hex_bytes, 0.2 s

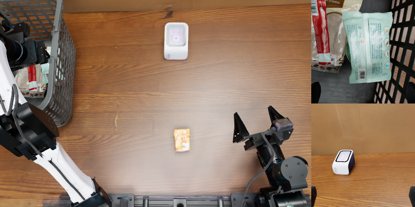R 235 712 218, -23 3 97, 96 16 22, 101. L -416 707 398, 2 97 26, 98 -7 17, 86. Camera 915, -5 94 33, 100 5 0

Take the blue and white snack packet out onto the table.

80080080080080080001780C7FF8367F97E67EB257
